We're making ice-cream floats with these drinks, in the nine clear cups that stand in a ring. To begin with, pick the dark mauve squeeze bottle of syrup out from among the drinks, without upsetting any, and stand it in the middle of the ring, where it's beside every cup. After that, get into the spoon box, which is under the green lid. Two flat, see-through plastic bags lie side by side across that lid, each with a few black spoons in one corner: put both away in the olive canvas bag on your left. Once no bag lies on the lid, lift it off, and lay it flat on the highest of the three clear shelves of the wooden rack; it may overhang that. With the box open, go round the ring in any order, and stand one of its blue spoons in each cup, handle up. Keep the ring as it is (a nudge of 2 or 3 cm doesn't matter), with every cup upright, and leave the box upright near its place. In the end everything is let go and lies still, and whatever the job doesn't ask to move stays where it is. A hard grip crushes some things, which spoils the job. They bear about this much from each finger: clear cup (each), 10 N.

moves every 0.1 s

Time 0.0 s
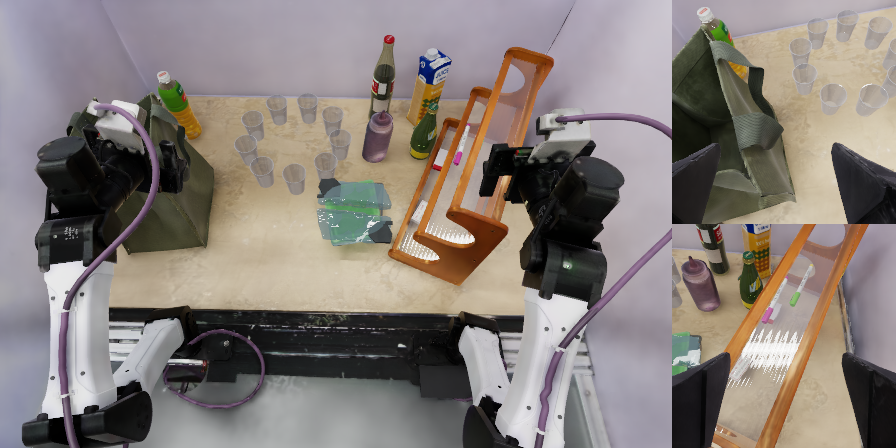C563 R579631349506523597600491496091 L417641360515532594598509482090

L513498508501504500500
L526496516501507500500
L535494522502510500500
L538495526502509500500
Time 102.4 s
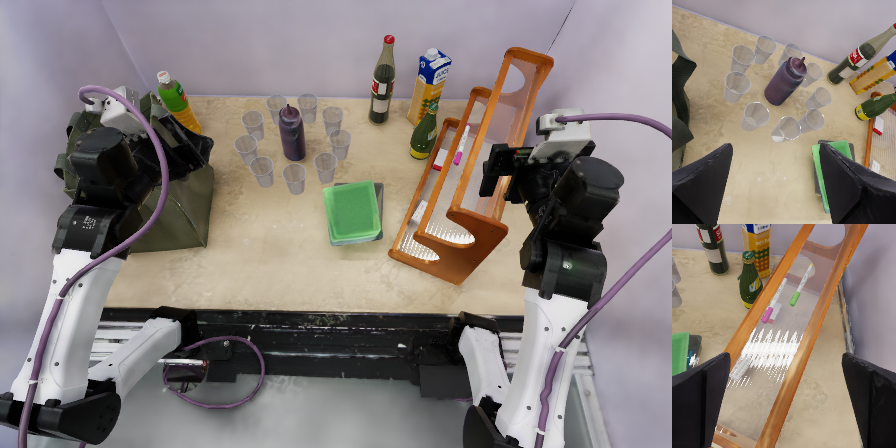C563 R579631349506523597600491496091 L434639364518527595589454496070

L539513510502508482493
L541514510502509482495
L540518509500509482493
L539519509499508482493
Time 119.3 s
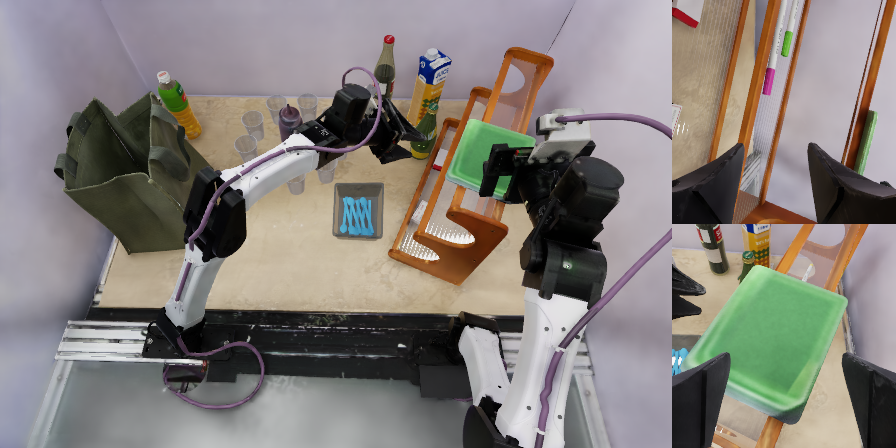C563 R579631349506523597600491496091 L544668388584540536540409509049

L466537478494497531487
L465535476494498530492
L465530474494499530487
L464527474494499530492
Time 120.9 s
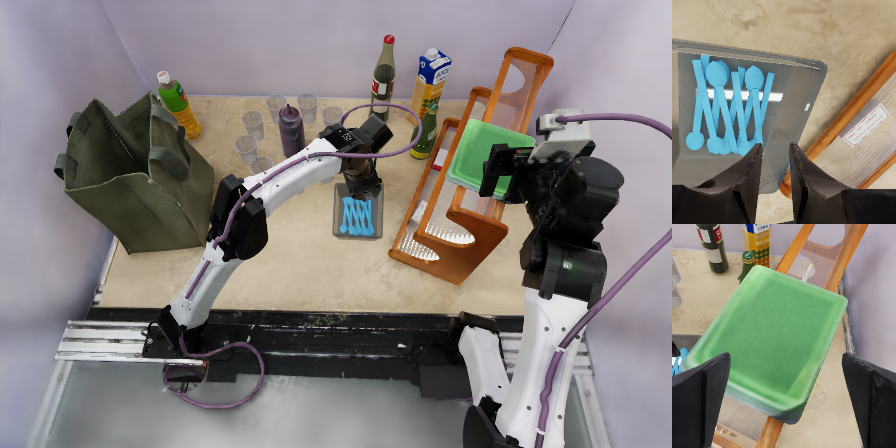C563 R579631349506523597600491496091 L521703376522593531593471521022

L481520488495500513500
L483518488495500513500
L483518488495500512500
L483517488495500512500
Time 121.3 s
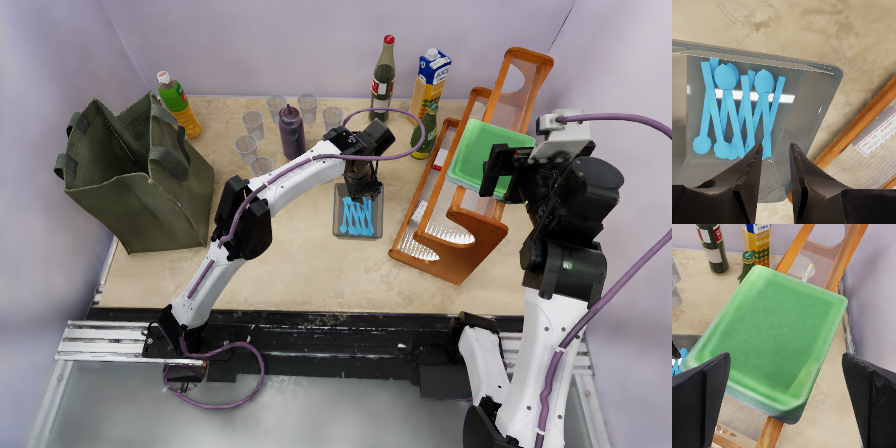C563 R579631349506523597600491496091 L520706376517594531595476522022

L483515488495500511500
L484512488495500510500
L485510489495500508500
L485508489495500508500
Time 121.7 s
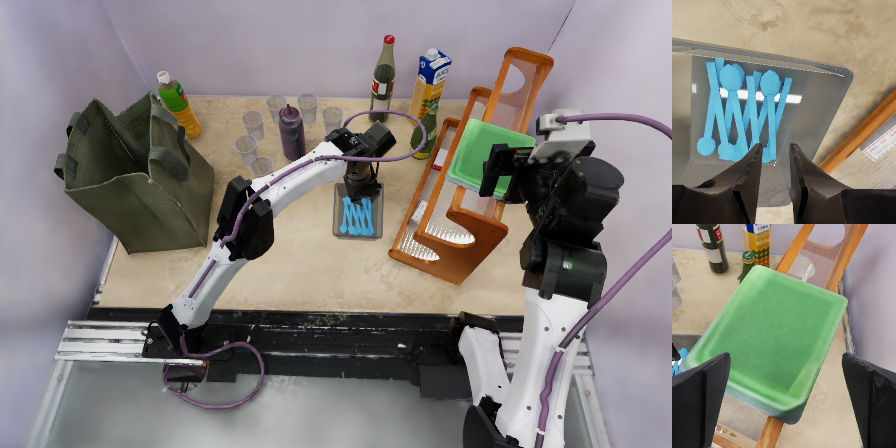C563 R579631349506523597600491496091 L520708375515594530595478522022

L486508489496500507500
L486508489496500507500
L487508490496500507500
L489507491496500506500
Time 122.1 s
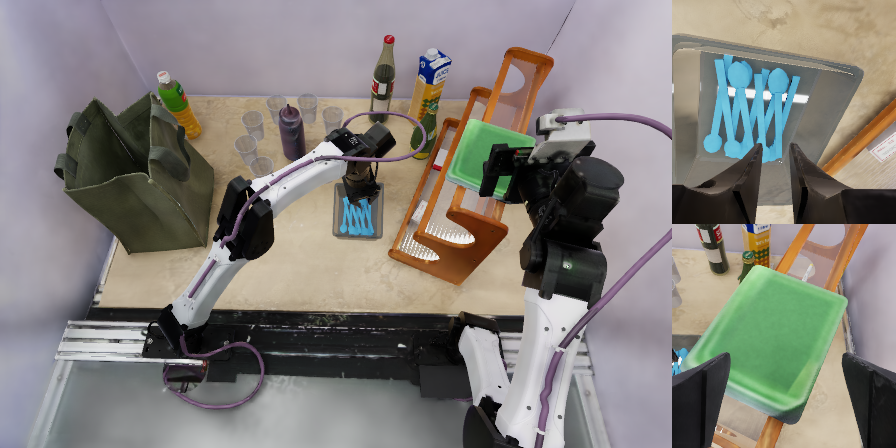C563 R579631349506523597600491496091 L518708374512595529596482522022

L491506493497500505500
L495505496498500503500
L498504499
L500503500
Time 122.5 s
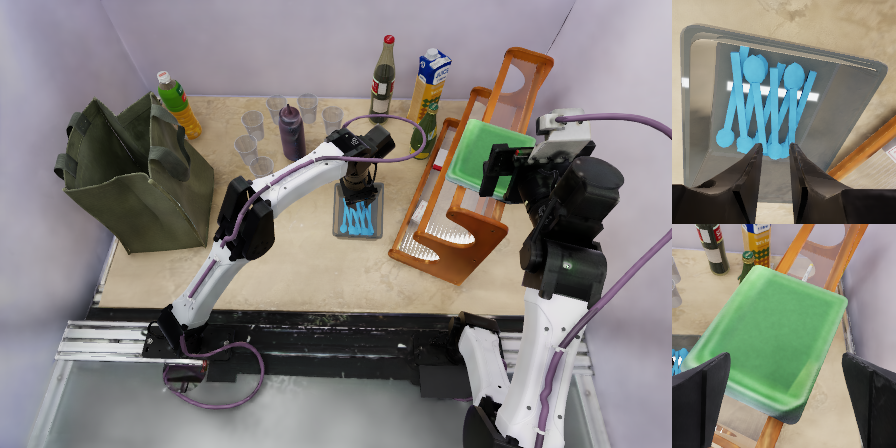C563 R579631349506523597600491496091 L516709373508596526596486523022

L501502501
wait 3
L502499501
L501499501
L501499501
L502498501
L502498501
L501507502501500499492
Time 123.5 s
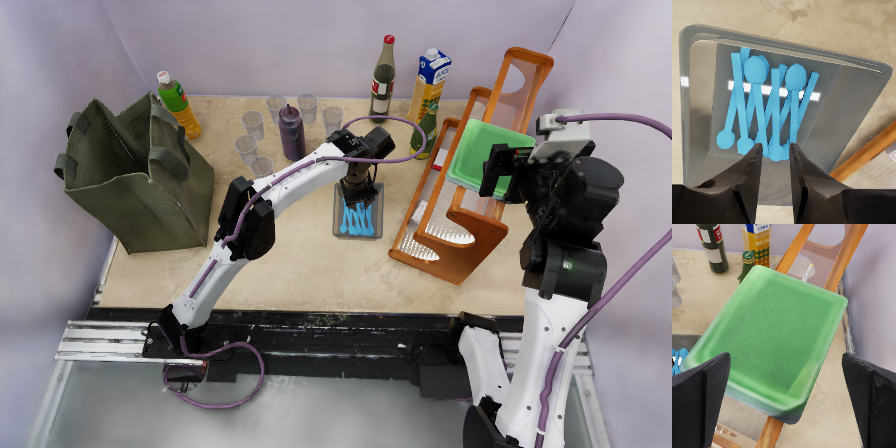C563 R579631349506523597600491496091 L516710373508596526596486523021

L500513502501501499492
L500519503500501499493
L499515503
L502508505502501497500
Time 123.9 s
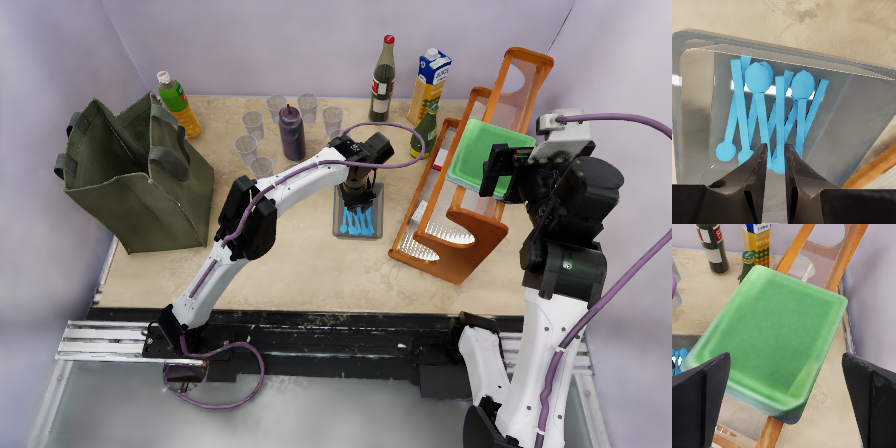C563 R579631349506523597600491496091 L515715372507596526597487522013

L502509504
L500510502
L501505504
L501503504
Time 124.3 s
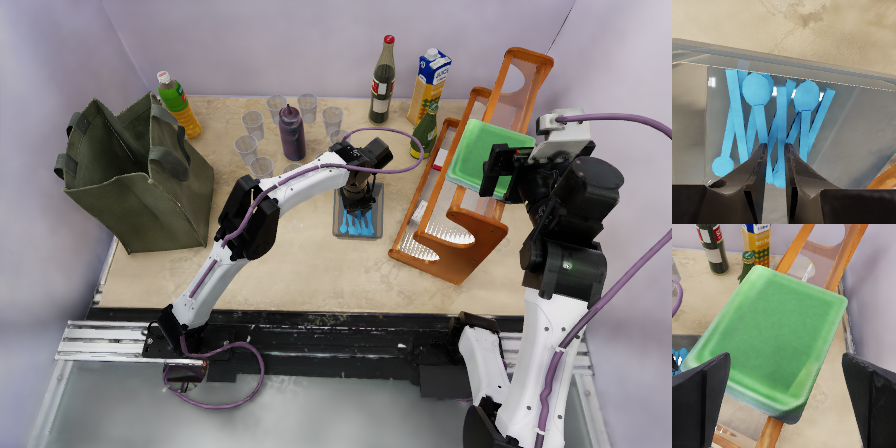C563 R579631349506523597600491496091 L515719372507596526597487521013

L501503504
L500503503
L500503502
L499503502
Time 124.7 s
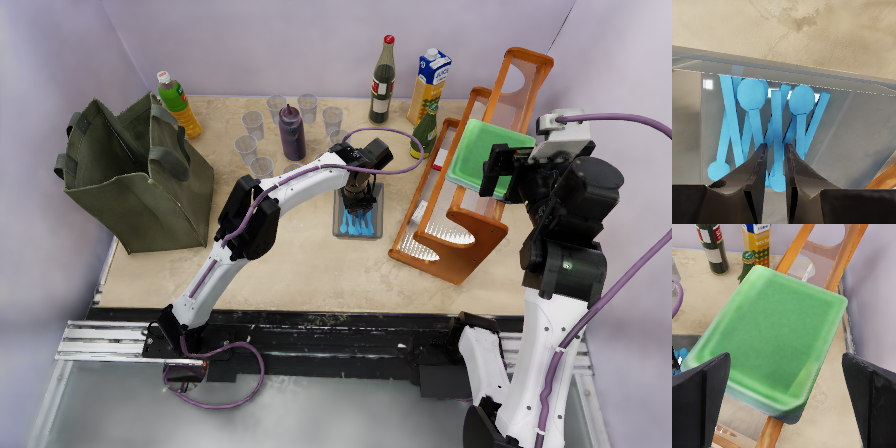C563 R579631349506523597600491496091 L516720373508596527597486521013

L499502501
L498500501
hold
hold
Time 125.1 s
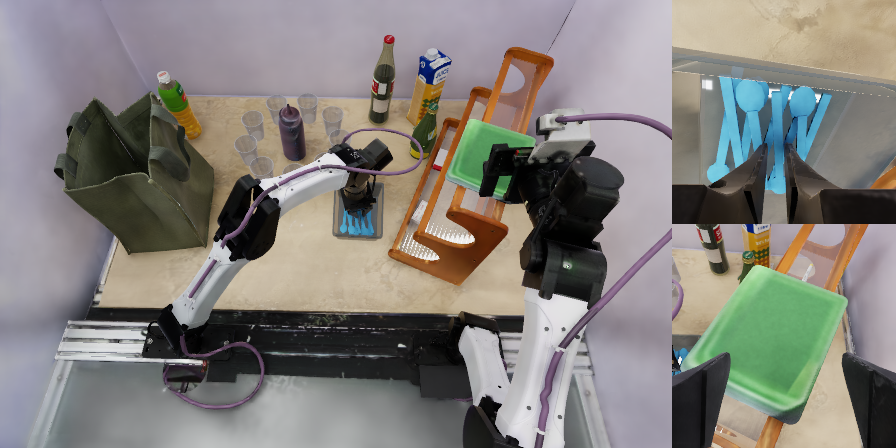C563 R579631349506523597600491496091 L516720373509596527597486520013

hold
hold
hold
hold
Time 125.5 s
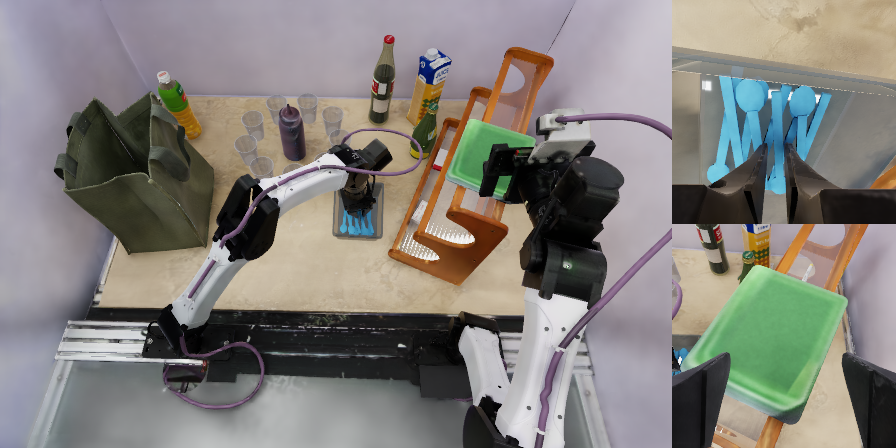C563 R579631349506523597600491496091 L516720373509596527597485520013

L500500499499500500495
L500500499499500500495
L500500499499499500493
L500500500499499500495
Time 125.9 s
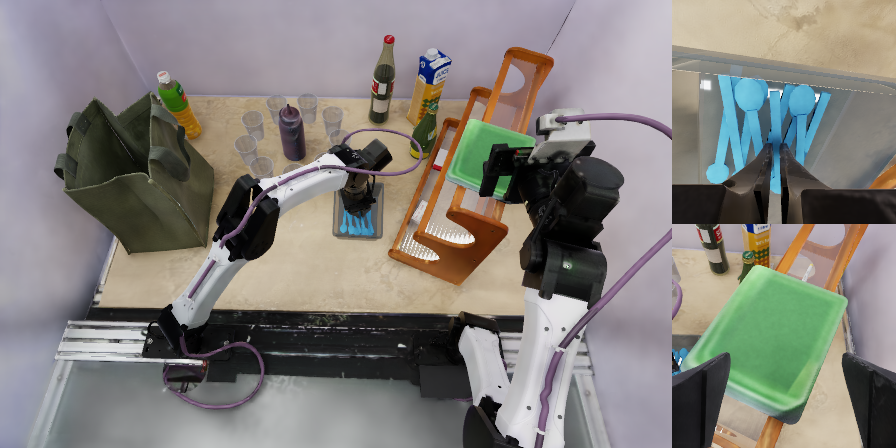C563 R579631349506523597600491496091 L516720373509596527597485520006

L500500500499499500495
hold
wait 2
L499489500500500501504
L499478500
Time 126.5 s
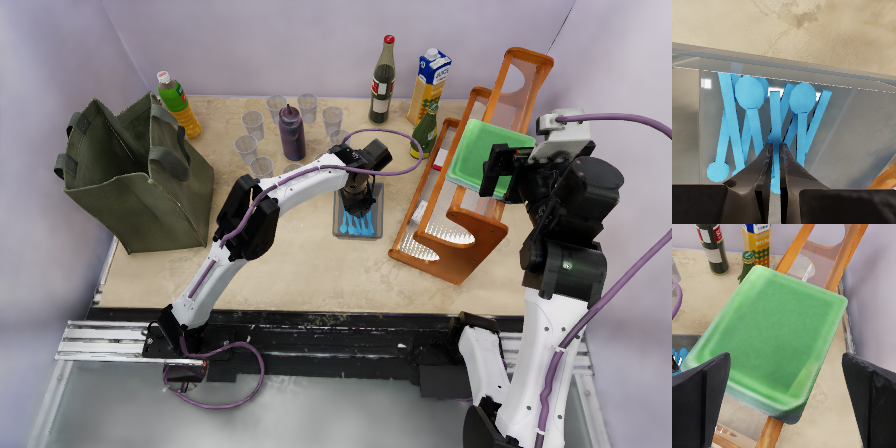C563 R579631349506523597600491496091 L516719372509596526597485520005

L499463501
L499453501
L498458499
L495468496
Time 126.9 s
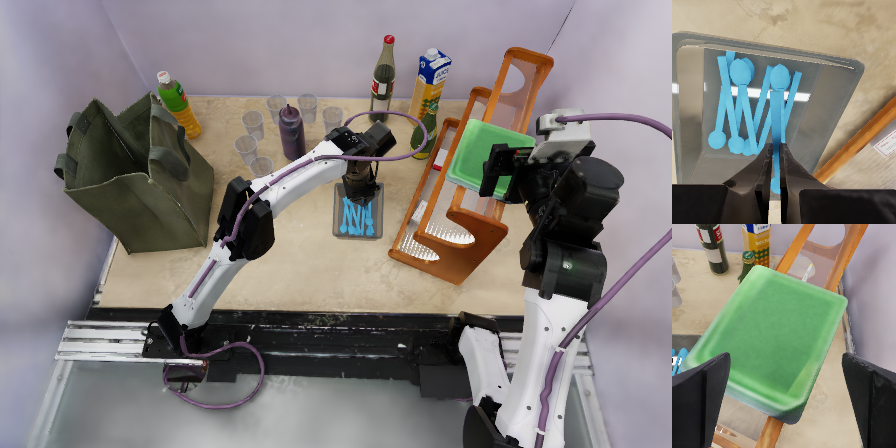C563 R579631349506523597600491496091 L518705374512595529596482520005

L493486494497499503500
L493498494497499504500
L494503495498500503500
L497501498
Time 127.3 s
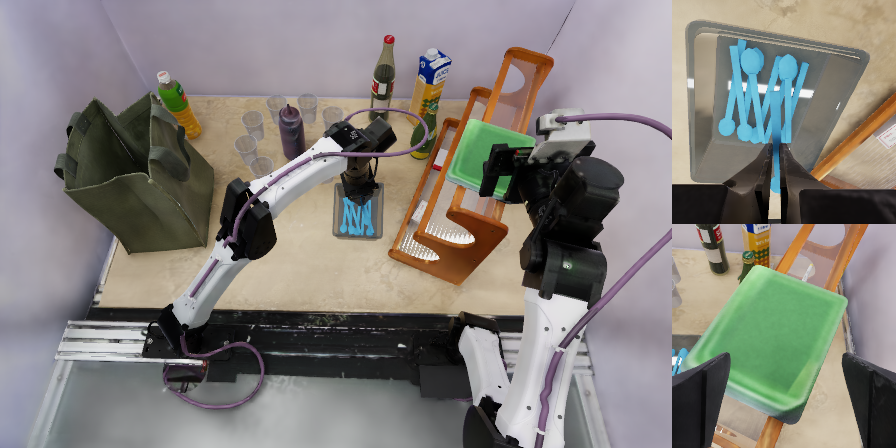C563 R579631349506523597600491496091 L516704373509596526597485520005

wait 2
L495484515508501500500
L490470530516502500500
L486463542522503500500
L485457552526503500500
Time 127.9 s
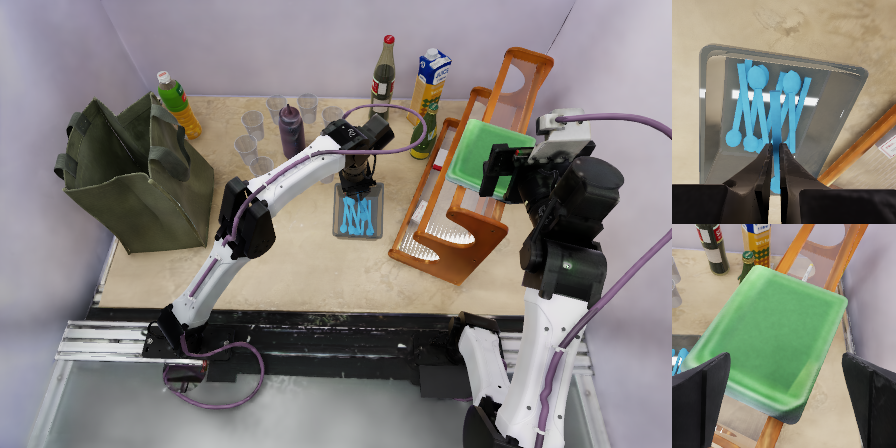C563 R579631349506523597600491496091 L514703377508594532597486518005

L486453551527503499500
L488453552528503499500
L489456553528503500500
L489459553527502500500
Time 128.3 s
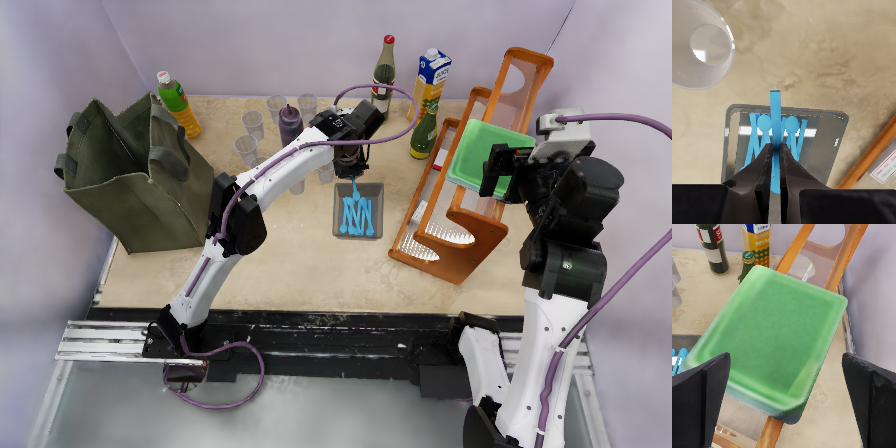C563 R579631349506523597600491496091 L510697390509587549598483512005

L489461556527502501500
L487462557527501501500
L487459558528500501500
L487459558528500502500
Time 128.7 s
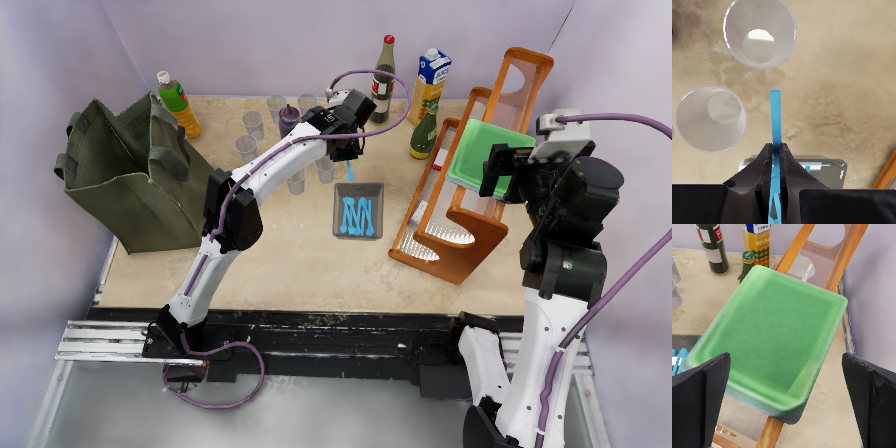C563 R579631349506523597600491496091 L507694404508578563598484508005

L488457558528499502500
L488456557528499502500
L488457557528498502500
L488459558529498502500
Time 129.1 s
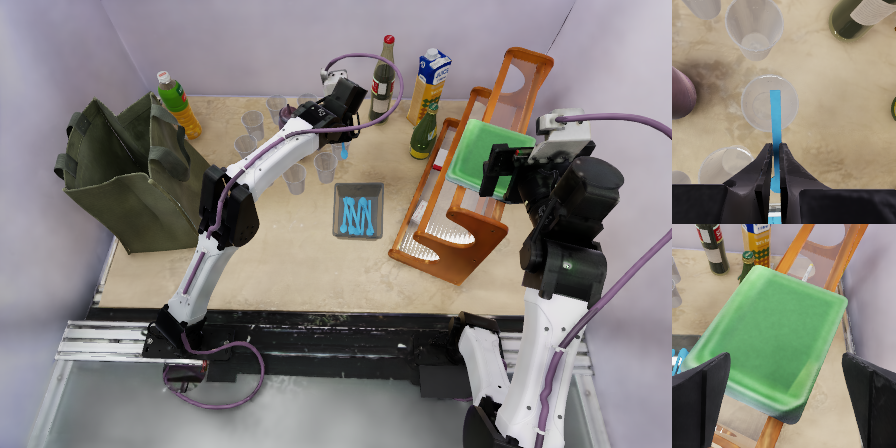C563 R579631349506523597600491496091 L503687417506564576599484505005

L489462556527498502500
L489466556528497503500
L488471555527496504500
L490473550525496504500
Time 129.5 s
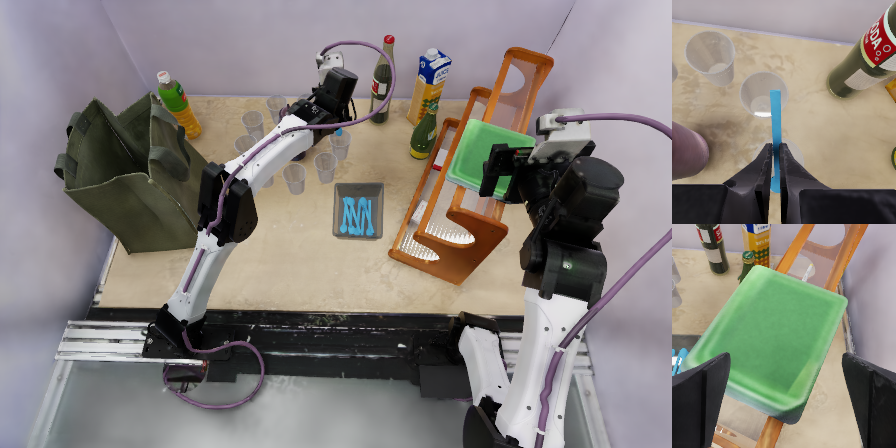C563 R579631349506523597600491496091 L500682431504548588599487503005

L490475551527496505500
L490473553529496505500
L493471544526496503500
L496480539524496503500
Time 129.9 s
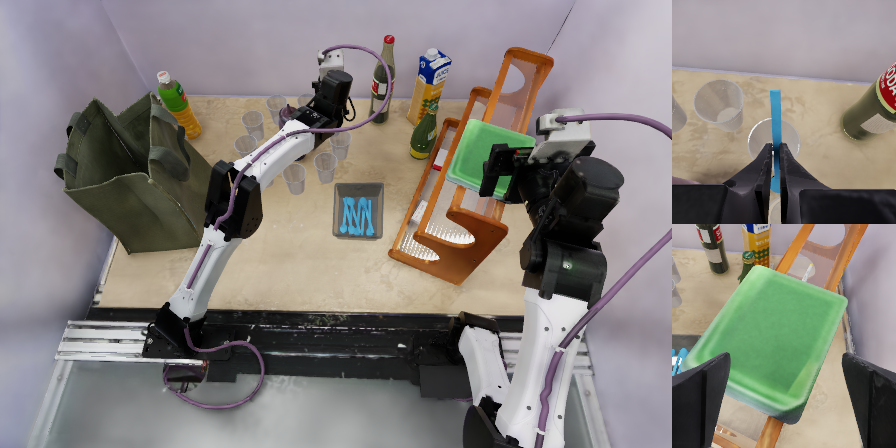C563 R579631349506523597600491496091 L497684443500534594600493502005

L498489534522497503500
L502497526518497502500
L504506520514498501500
L502498513511498499500
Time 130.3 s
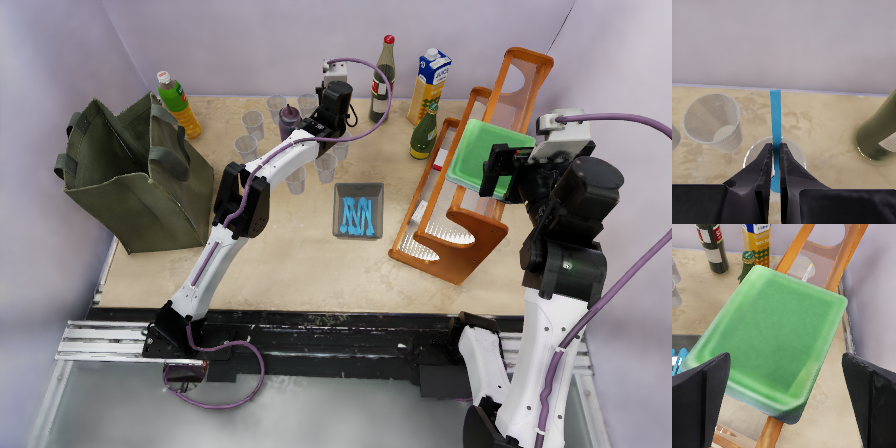C563 R579631349506523597600491496091 L498692448498526597600498502005

L503495510510498498500
L503492508509498497500
L503496507508498497500
L503500506506498498500
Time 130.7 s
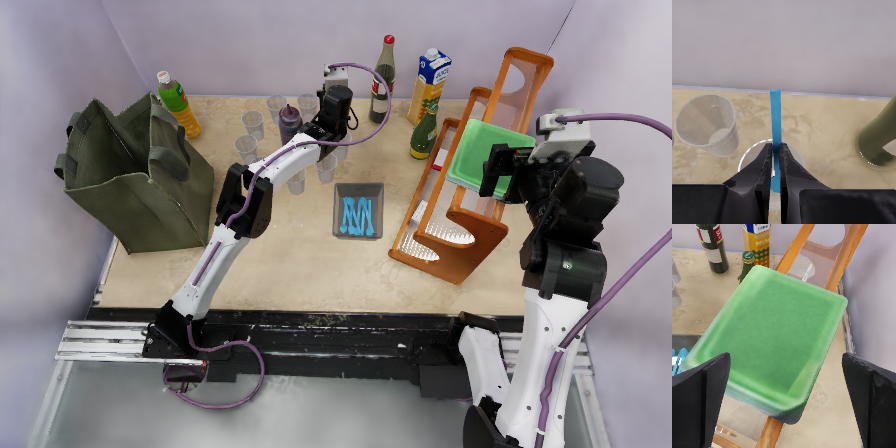C563 R579631349506523597600491496091 L498694450498523597600497503005

L504502505505498499500
L504501504505498499500
L505496504506499498500
L505492505507499497500
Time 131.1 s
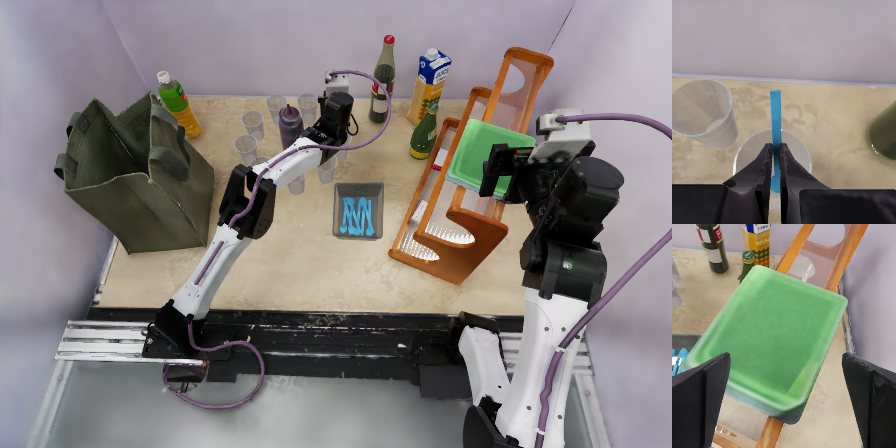C563 R579631349506523597600491496091 L498700450497525597600499503005

L505489505507499497500
L506492505507499497500
L505495504506499498500
L505493504506499498500
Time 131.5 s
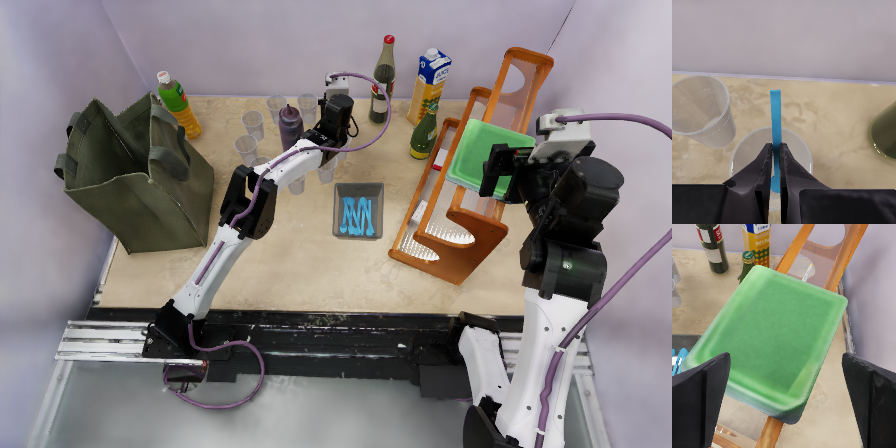C563 R579631349506523597600491496091 L498703450497526597600499503005

L504488504507499497514
L504483505507499497510
L504483505507499497508
L504484504507499497500
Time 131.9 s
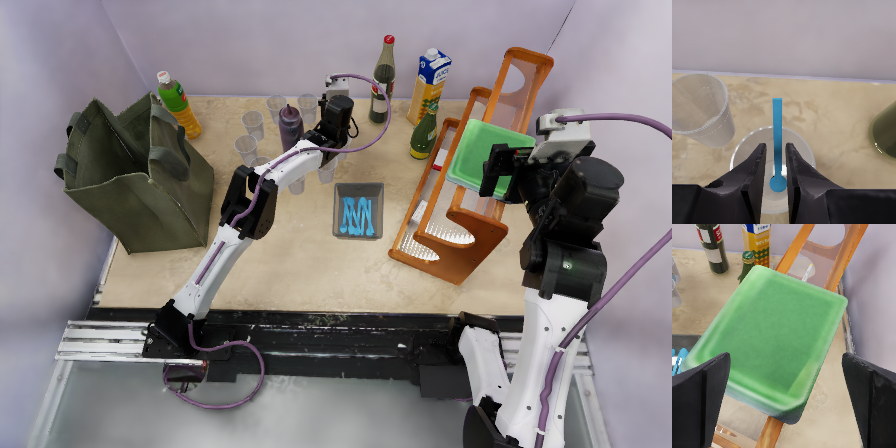C563 R579631349506523597600491496091 L498703450497525597600499503015

L504484504507499497500
L503485504506499497500
L503488503505499498500
L502492502503499499500
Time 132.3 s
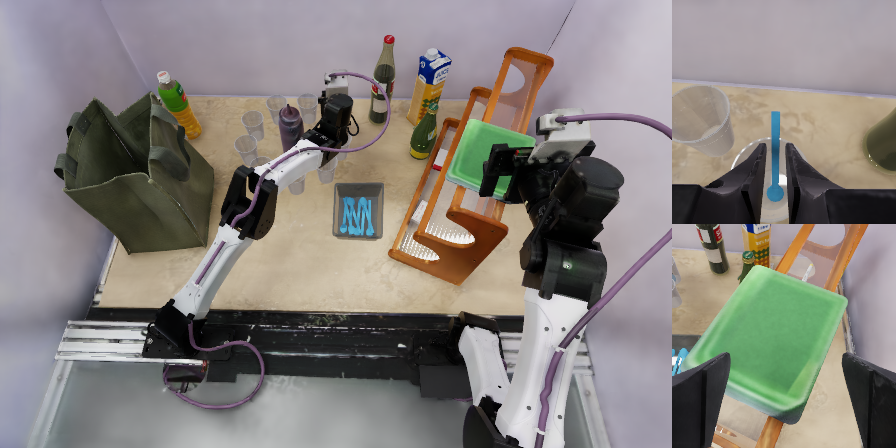C563 R579631349506523597600491496091 L499699452496520598600496505015

L502496500
L502501499
L502503498
L502504498
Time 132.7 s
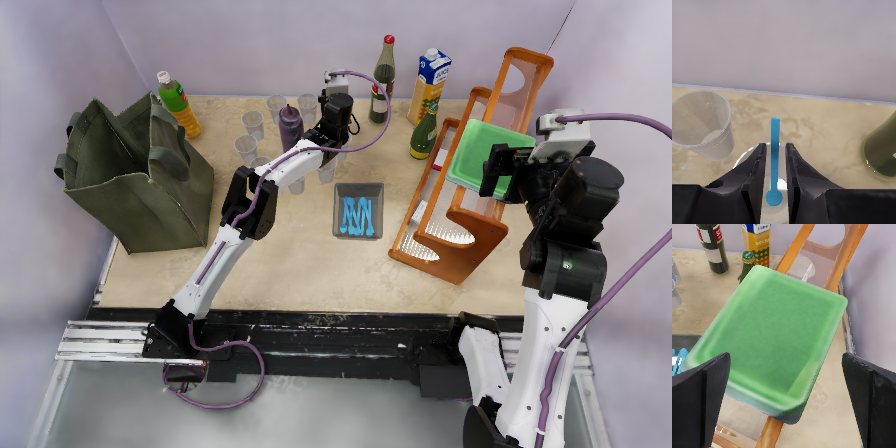C563 R579631349506523597600491496091 L499698452496519598600496505015

L502503499
L501502499
L500502499
L499502499
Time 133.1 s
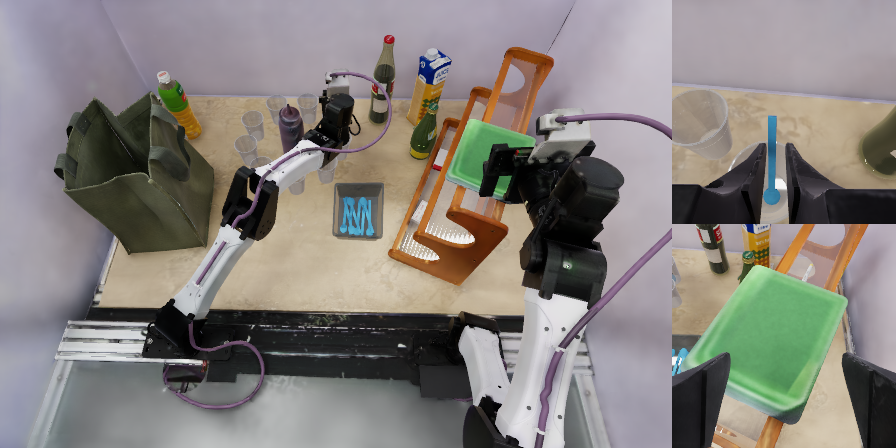C563 R579631349506523597600491496091 L499699452496519598600496505015

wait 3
L497488496
L496473493501501500500
L495461484499501499500
L494444477
L499431467497501496500
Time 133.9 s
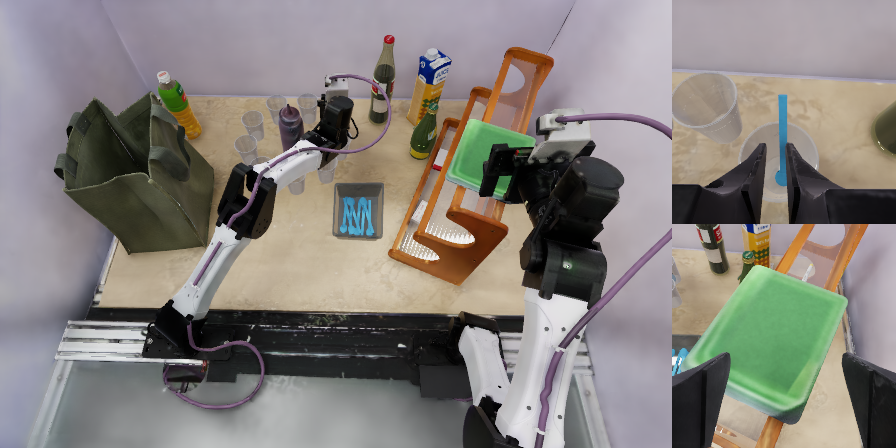C563 R579631349506523597600491496091 L497699447495525597600500505015

L502433474500501494500
L505446468496500493500
L503470474494500495500
L501497465486499498500
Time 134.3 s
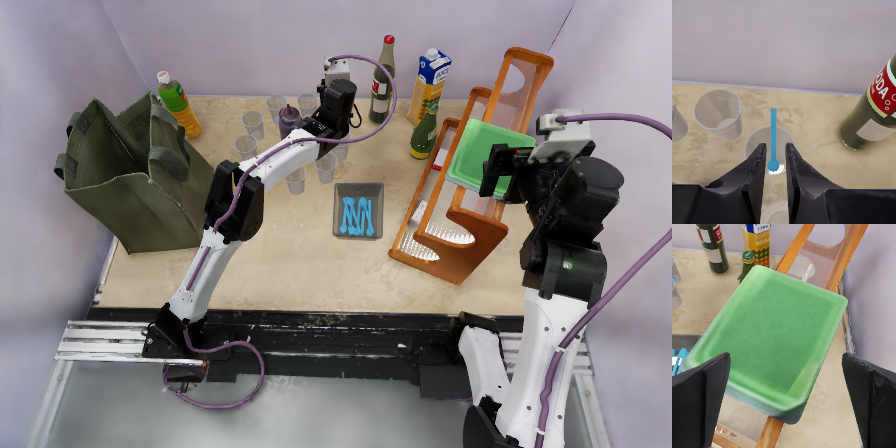C563 R579631349506523597600491496091 L500683440498526596600495503015

L502507458481500498500
L501506460482499498500
L502501455482500497500
L503498453482500495500
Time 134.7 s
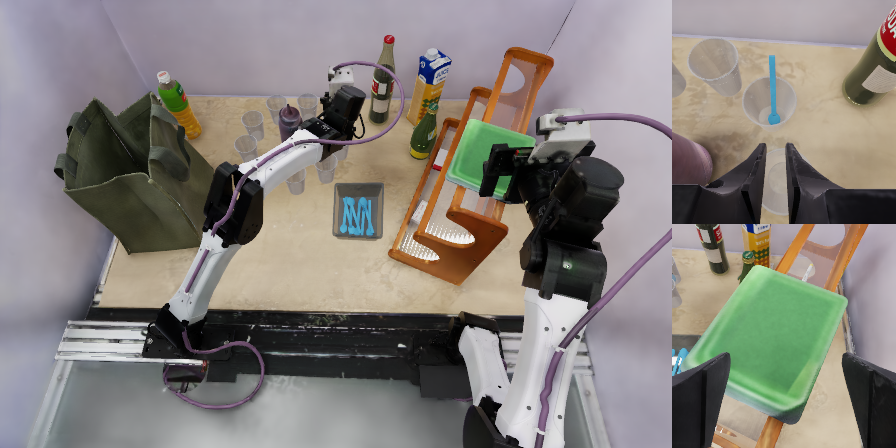C563 R579631349506523597600491496091 L501690430497543590600498504015

L502496458484500495500
L504498454483500494500
L505501451482501494500
L505501453482501495500
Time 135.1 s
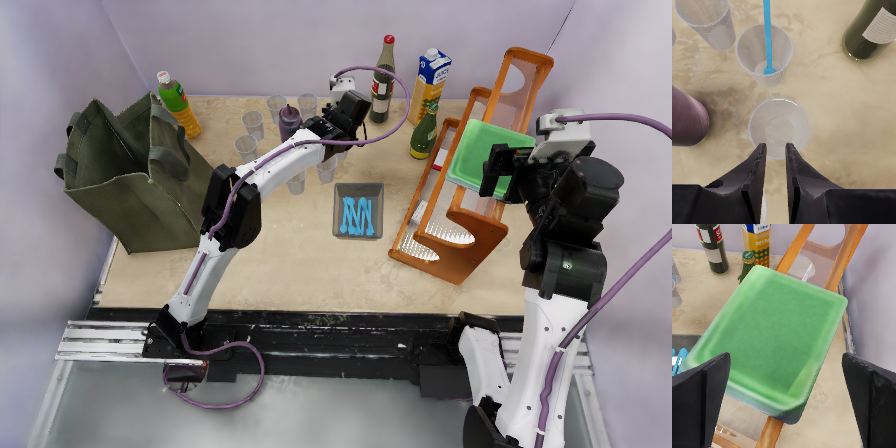C563 R579631349506523597600491496091 L503693419499557582600497504015

L505498450482500494500
L505497448481500494500
L505493451482499494500
L506489449482498493505
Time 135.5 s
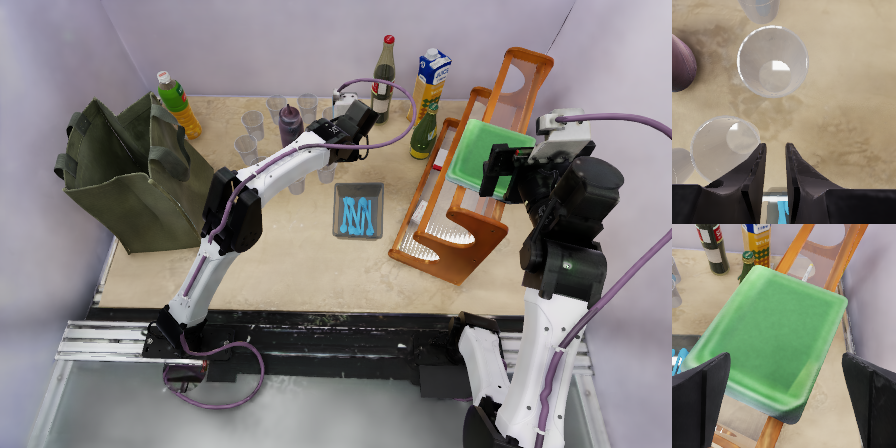C563 R579631349506523597600491496091 L505698405500571570600497504016

L507486449482498492505
L507485453484497492500
L505489451482496493500
L505491450481495494500
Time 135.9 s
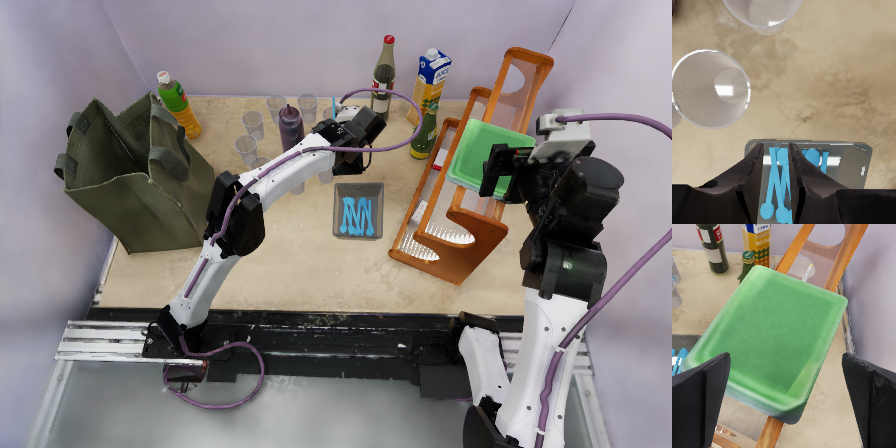C563 R579631349506523597600491496091 L507700393501582557600495506019

L504490457484495494500
L502501459482495496500
L499510461481494498500
L498512465481494499500
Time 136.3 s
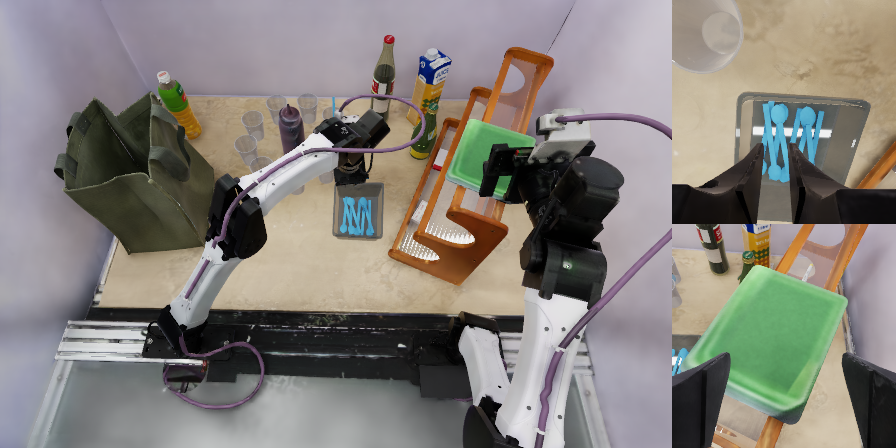C563 R579631349506523597600491496091 L509699383502589545599492510019

L498518471483494500500
L497523474484494502500
L495524477486495503500
L496518481488496503500
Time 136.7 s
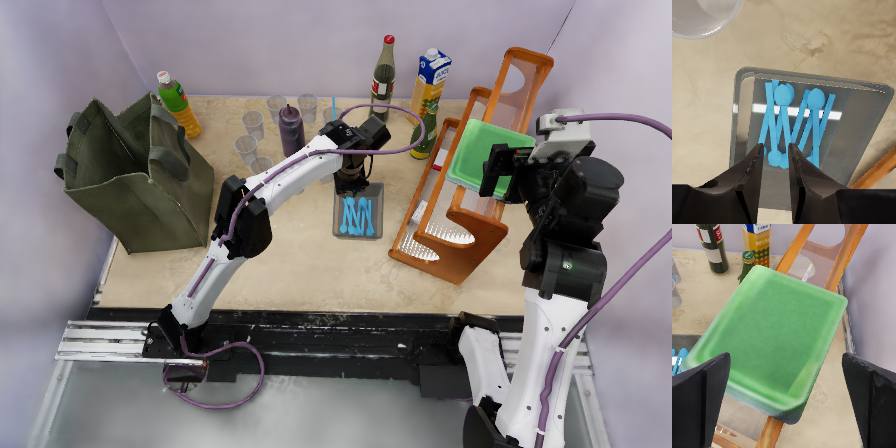C563 R579631349506523597600491496091 L508705378499594535599495515019

L496513484490496502500
L497510486491496501500
L497510486492497501500
L497510487492497502500
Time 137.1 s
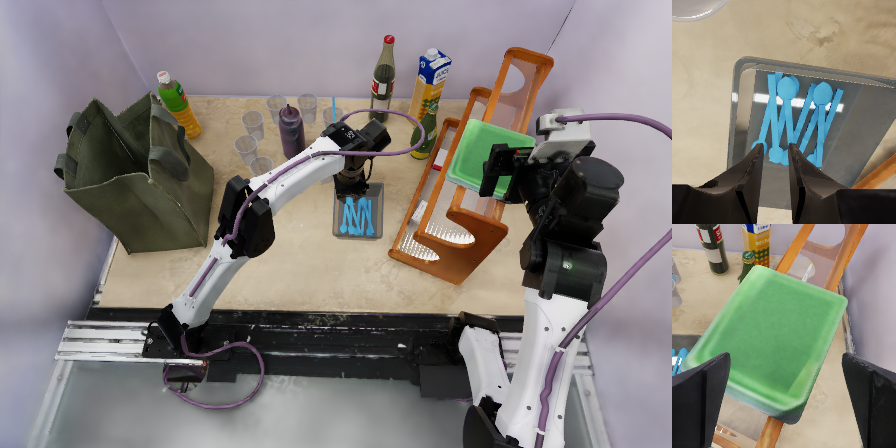C563 R579631349506523597600491496091 L508707376499595530599496517019

L496510488492497502500
L496509489493497502500
L495507490494497502500
L496503491495498501500
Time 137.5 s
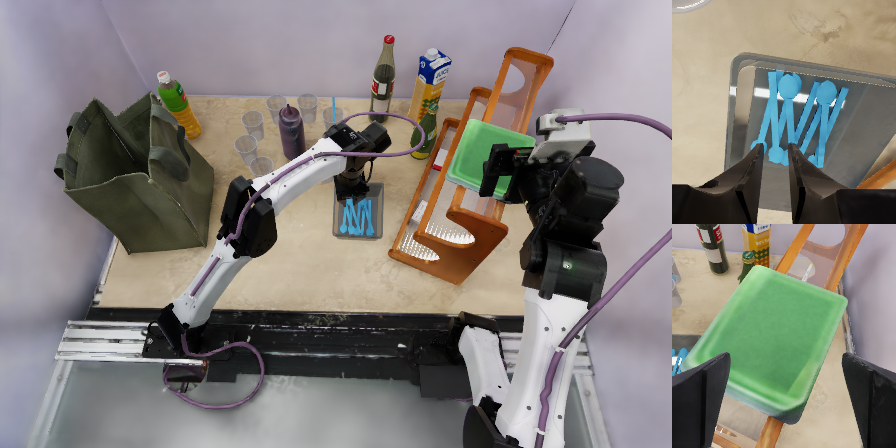C563 R579631349506523597600491496091 L508709375498596527598497518019

L496502492496498501500
L496502492496498501500
L495502493496498502500
L495502493497498502500
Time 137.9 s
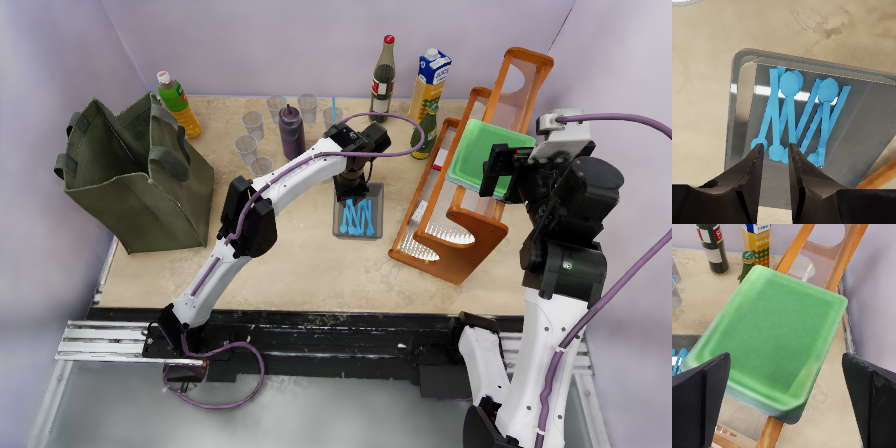C563 R579631349506523597600491496091 L508709374497597525598498519019

L496502495497499501500
L498502497
L499502498
hold
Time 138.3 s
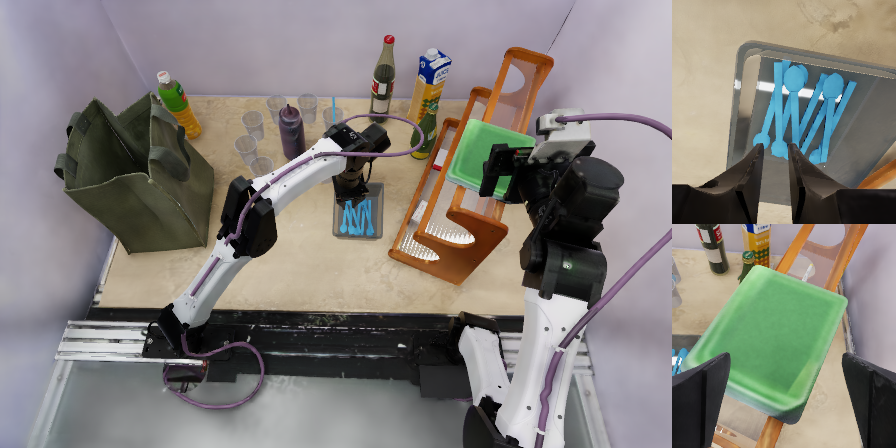C563 R579631349506523597600491496091 L508709373497597524598499519019

L498501500
L498501500
L498501500
hold
hold
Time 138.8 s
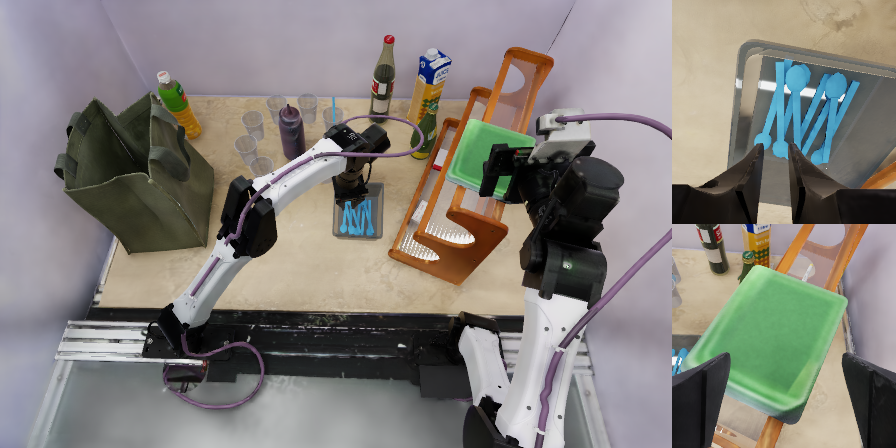C563 R579631349506523597600491496091 L507710373496597523598499519019

hold
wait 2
L500507501501500500494
L500514502501501500494
L501517502501501500495
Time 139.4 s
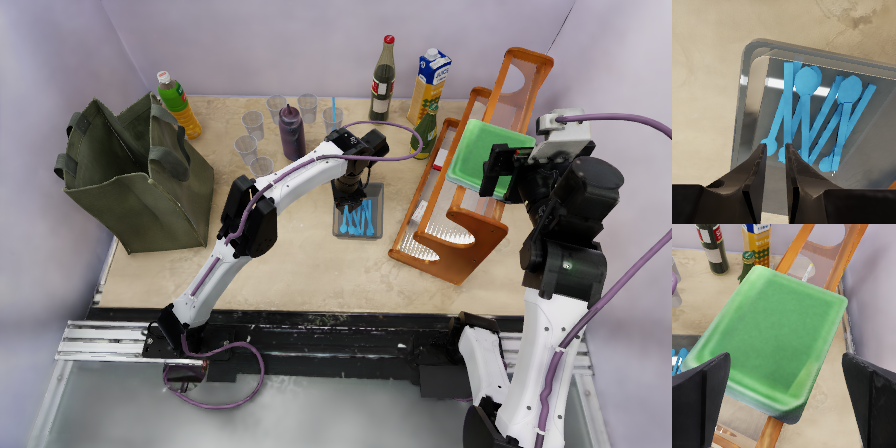C563 R579631349506523597600491496091 L506715371493598520598503519014

L504508506503501498500
L507502509505501496500
L506502509505500496500
L506502507504500497500
